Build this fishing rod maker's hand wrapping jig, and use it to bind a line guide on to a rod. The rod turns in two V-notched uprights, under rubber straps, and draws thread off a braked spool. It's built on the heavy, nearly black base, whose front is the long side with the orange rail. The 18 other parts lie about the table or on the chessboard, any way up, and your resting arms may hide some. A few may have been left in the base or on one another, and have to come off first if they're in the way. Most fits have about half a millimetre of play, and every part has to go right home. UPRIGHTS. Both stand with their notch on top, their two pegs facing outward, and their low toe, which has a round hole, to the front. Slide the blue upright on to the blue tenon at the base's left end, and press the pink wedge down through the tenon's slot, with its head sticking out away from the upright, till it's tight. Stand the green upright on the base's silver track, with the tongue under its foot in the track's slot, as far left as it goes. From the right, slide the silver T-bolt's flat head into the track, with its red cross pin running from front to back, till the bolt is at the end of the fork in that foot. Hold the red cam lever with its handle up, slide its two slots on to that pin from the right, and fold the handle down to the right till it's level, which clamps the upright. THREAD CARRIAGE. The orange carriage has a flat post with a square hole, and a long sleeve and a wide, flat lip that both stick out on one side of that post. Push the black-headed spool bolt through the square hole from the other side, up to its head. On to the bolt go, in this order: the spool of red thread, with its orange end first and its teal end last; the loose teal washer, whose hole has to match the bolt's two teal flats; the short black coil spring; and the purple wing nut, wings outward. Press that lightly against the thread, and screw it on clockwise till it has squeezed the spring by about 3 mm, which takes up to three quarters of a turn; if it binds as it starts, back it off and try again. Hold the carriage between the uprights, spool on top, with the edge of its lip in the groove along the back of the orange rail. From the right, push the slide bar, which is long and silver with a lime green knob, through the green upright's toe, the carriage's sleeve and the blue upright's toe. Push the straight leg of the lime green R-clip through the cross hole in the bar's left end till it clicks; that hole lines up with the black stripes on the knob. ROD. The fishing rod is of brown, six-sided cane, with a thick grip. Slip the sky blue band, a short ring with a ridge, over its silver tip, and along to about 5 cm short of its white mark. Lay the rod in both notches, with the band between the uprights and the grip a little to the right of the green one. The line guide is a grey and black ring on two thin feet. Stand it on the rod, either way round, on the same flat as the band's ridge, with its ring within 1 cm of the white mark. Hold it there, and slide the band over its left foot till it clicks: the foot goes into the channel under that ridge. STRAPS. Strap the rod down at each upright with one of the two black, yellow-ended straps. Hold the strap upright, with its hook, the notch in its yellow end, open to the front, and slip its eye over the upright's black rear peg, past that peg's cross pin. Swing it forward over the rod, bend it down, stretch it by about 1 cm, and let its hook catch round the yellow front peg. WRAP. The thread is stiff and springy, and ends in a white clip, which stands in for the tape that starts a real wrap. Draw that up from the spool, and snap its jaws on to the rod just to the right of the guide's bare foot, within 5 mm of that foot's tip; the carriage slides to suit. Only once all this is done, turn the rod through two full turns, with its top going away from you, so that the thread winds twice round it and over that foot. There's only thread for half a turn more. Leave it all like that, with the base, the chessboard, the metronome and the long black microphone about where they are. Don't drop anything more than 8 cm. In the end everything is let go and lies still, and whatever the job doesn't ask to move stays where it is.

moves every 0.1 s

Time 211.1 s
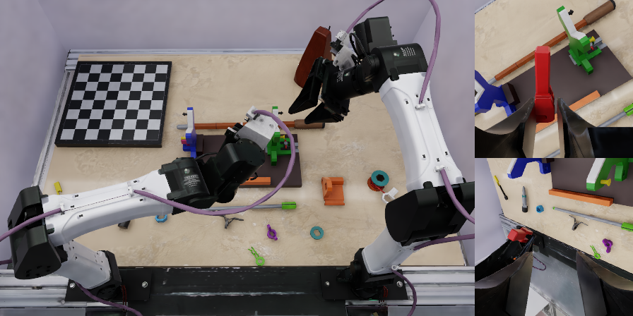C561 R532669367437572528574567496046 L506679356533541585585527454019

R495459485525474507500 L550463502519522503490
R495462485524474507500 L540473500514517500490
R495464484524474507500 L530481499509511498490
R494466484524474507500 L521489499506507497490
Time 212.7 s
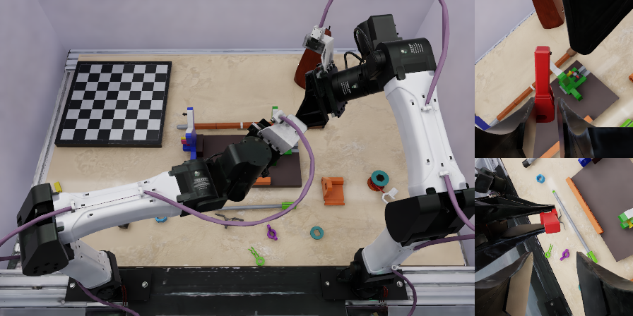C561 R529661359417554510543552574046 L518671356547529583576535445019

R491491498508494507500
R492489498507495507500
R492488498506496506500
R492487497505496506500
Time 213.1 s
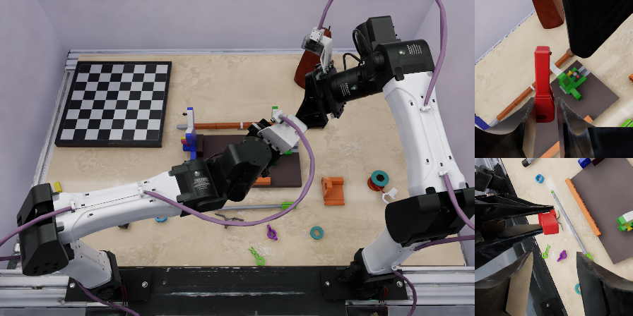C561 R528662359416553510541550576046 L518671356547529583576535445019

R493487497505496506500
R494488497505496505500
R496491498504498504500
R497494499502499502500
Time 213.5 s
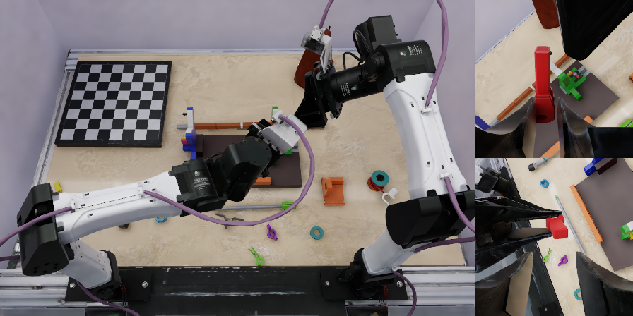C561 R527659358413549509536549580046 L518671356547529583576535445019

R499497500
hold
R501501502
R501501502
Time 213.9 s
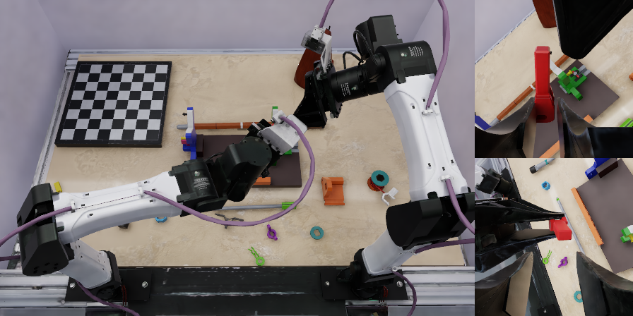C561 R526659358413548509535548580046 L518671356547530583575535445019

R501501502
hold
hold
R501502501
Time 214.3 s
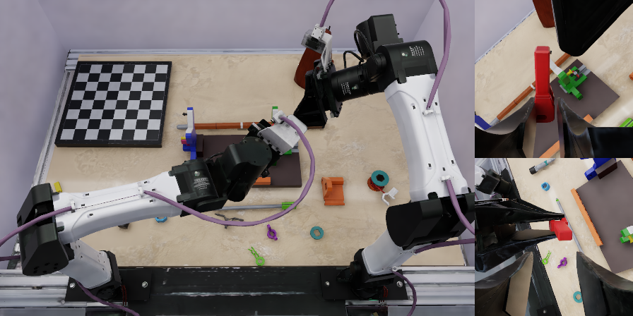C561 R526658358413548509535548581046 L518672356547530583575535445019

R501503501
R501503501
R501503501
R500502500
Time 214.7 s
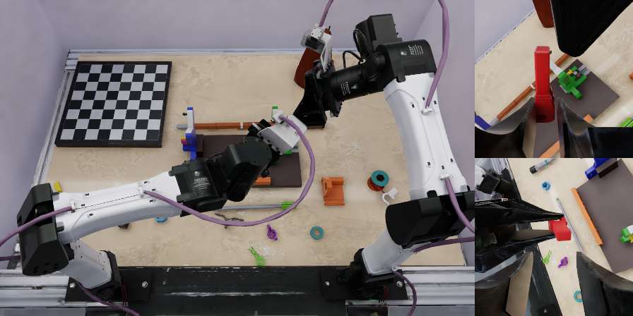C561 R526659358413548509535549580046 L518672356547530583575535445019

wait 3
R501502502498499502500
R500504504496498504500
R500506506493497506500
R499506507493496507500
